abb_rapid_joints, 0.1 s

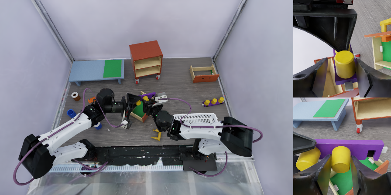R joints 66 72 27 43 45 15, 245 -21 206, 93 38 -2, 36 -90 -23, 29. L joints -37 62 38 -1 40 98, 229 26 219, 16 -93 -33, -21 29 -93, 46. Camera -164 -24 929, 51 0 -86, -1 -100 -1
T_ROB_R: MoveAbsJ [65.8,72.3,27.5,43.4,44.6,14.5], vmax, fine, tool0;
T_ROB_R: g_MoveTo 29.0;
T_ROB_L: MoveAbsJ [-37.3,61.8,37.5,-1.1,39.9,98.1], vmax, fine, tool0;
T_ROB_L: g_MoveTo 46.4;

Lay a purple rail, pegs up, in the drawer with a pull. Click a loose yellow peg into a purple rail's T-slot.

T_ROB_R: MoveAbsJ [65.7,72.5,27.4,44.3,45.6,14.6], vmax, fine, tool0;
T_ROB_R: g_MoveTo 0.0;
T_ROB_L: MoveAbsJ [-30.1,54.8,38.9,-19.5,43.9,102.1], vmax, fine, tool0;
T_ROB_L: g_MoveTo 46.1;
